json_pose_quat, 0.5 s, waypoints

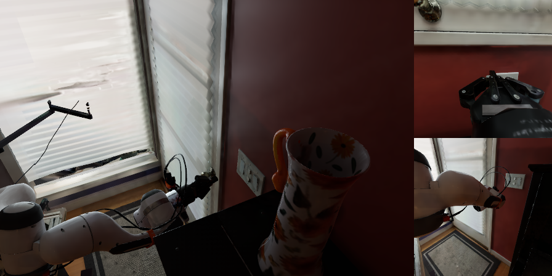R 795 -3 336, 94 32 9, -8 -4 100, 3. Camera 551 -798 1178, 20 77 -60, 97 -25 1
{"arm": {"position": [0.795, -0.003, 0.336], "rotation": [0.428, 0.396, 0.546, 0.602], "gripper": 0.003}}

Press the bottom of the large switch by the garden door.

{"arm": {"position": [0.846, -0.062, 0.406], "rotation": [0.421, 0.376, 0.548, 0.617], "gripper": 0.000}}
